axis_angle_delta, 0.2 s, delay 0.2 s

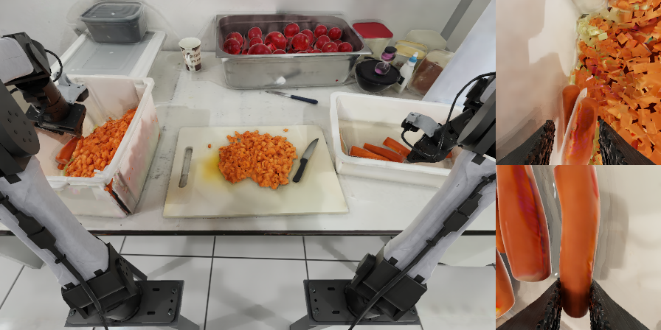R 356 -477 29, 20 17 -96, 66 -75 1, 23. L 372 446 109, 22 25 -94, -3 -96 -27, 39. Camera -82 -2 562, 61 -1 -79, -1 -100 1

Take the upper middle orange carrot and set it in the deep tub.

right position: -0.9 2.9 7.5; rotation: 0.73 0.27 -0.63 5.3; gripper: 0.0
left position: -0.2 -2.5 9.1; rotation: -0.94 0.17 -0.31 2.7; gripper: 4.0
